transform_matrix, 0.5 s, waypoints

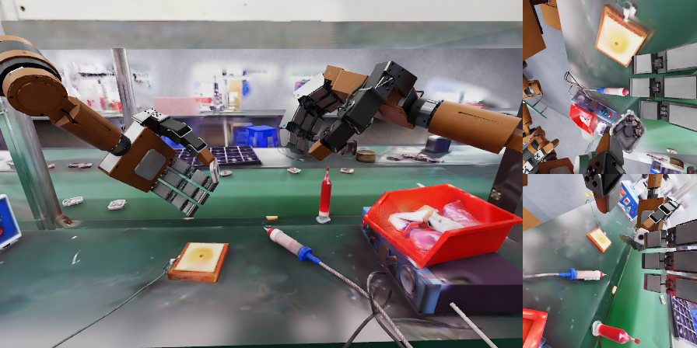R 511 -90 250, -30 47 -83, -94 -1 34, 69, tips -131 -46 138, -171 -124 132, -147 -153 130, -123 -178 117. L 586 124 176, -45 -88 -15, 10 11 -99, 45, tips -133 57 131, -148 119 126, -112 135 127, -89 161 116. Base. Camera 72 1 364, 94 0 -35, 0 -100 0
right matrix: -0.150 -0.941 -0.304 0.511 -0.881 -0.012 0.472 -0.090 -0.448 0.339 -0.827 0.250; gripper: 0.069; thumb: -0.131 -0.046 0.138; index: -0.171 -0.124 0.132; middle: -0.147 -0.153 0.130; ring: -0.123 -0.178 0.117
left matrix: -0.887 0.100 -0.451 0.586 0.461 0.114 -0.880 0.124 -0.036 -0.989 -0.147 0.176; gripper: 0.045; thumb: -0.133 0.057 0.131; index: -0.148 0.119 0.126; middle: -0.112 0.135 0.127; ring: -0.089 0.161 0.116
base: 0.000 0.000 0.000

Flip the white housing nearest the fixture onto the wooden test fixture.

right matrix: -0.149 -0.941 -0.305 0.511 -0.882 -0.013 0.471 -0.090 -0.447 0.339 -0.828 0.250; gripper: 0.068; thumb: -0.130 -0.045 0.138; middle: -0.146 -0.152 0.130; ring: -0.122 -0.178 0.117
left matrix: -0.960 -0.229 -0.160 0.522 0.218 -0.253 -0.943 0.107 0.176 -0.940 0.293 0.208; gripper: 0.043; index: -0.148 0.120 0.126; ring: -0.088 0.160 0.116
